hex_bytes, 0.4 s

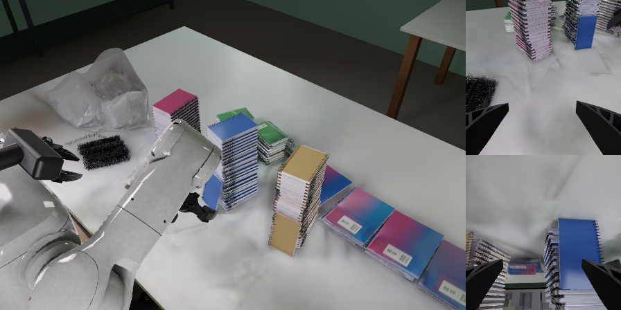R -84 915 819, 53 73 44, -64 0 77, 89. L -501 884 942, 75 58 31, 38 0 -93, 90. Camera 1038, 0 66 75, 100 1 0

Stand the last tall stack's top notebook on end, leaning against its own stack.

8057197777D17E07CC000800800800800800800000
